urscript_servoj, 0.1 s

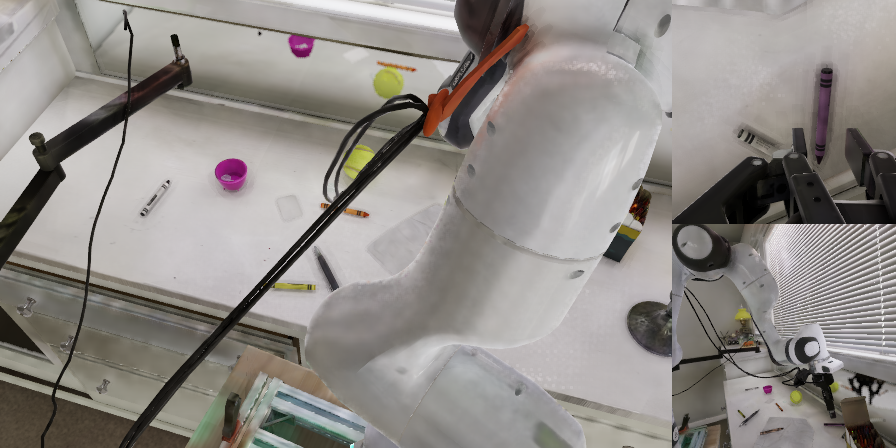R joints -15 22 16 -129 -30 158 52, 572 21 57, 16 -8 -98, 43 90 0, 33. Camera -219 -1 846, 56 24 -79, 40 -92 0
servoj([-0.2653, 0.3815, 0.2823, -2.2597, -0.5161, 2.7512, 0.9090])
rq_move(160)

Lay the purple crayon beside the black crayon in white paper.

servoj([-0.2214, 0.4816, 0.2306, -2.1962, -0.5687, 2.7850, 0.9532])
rq_move(159)
